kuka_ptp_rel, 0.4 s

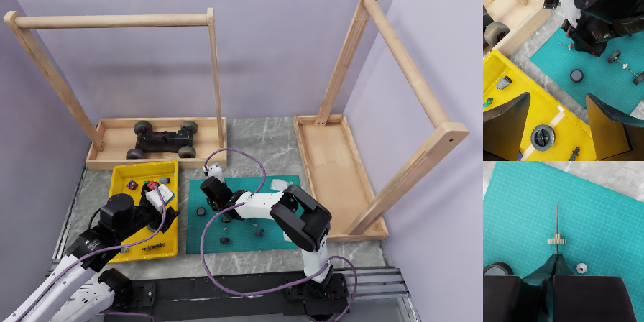R joints 50 110 60 2 21 20, 324 15 30, 68 27 -68, 37 -93 0, 1. L joints -34 39 36 -21 8 14, 218 144 207, 68 -61 -40, -71 -68 -18, 66. Camera -156 -49 972, 57 -3 -82, -5 -100 1

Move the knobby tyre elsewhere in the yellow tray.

R: PTP_REL {A1 0.02, A2 0.05, A3 -0.08, A4 0.16, A5 0.03, A6 0.03}
R: GRIP(0.0)
L: PTP_REL {A1 0.41, A2 0.26, A3 0.18, A4 -0.01, A5 0.49, A6 0.19}
